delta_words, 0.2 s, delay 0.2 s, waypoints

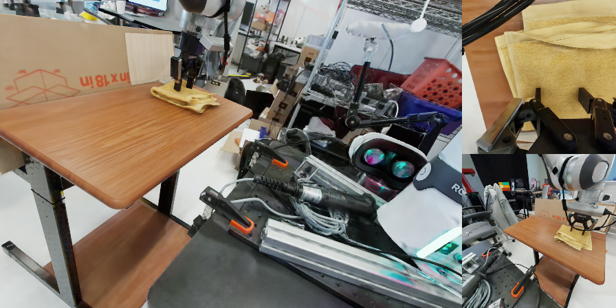R -95 244 746, -3 100 -1, -45 -3 -89, 60. Camera 270, 14 51 85, 96 -26 0

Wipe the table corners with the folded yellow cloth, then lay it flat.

R right 13 down 7 away 32 ccw 4 tipright 1 open 1
